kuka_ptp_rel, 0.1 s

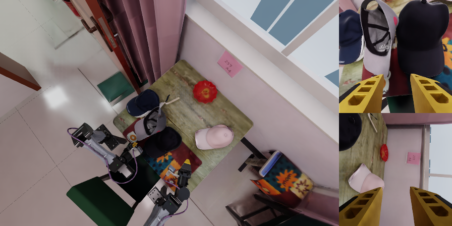R joints 4 50 35 2 -28 -96, 310 -210 269, 83 53 -20, 17 10 98, 41. L joints -87 89 59 -63 -52 -76, 142 67 135, 78 8 -62, -10 -96 -25, 40. Camera 275 -113 1256, 16 18 -97, 73 -68 -1

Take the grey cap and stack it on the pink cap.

R: GRIP(41.8)
L: PTP_REL {A1 -0.72, A2 3.72, A3 1.65, A4 -2.70, A5 0.09, A6 -2.26}
L: GRIP(39.9)
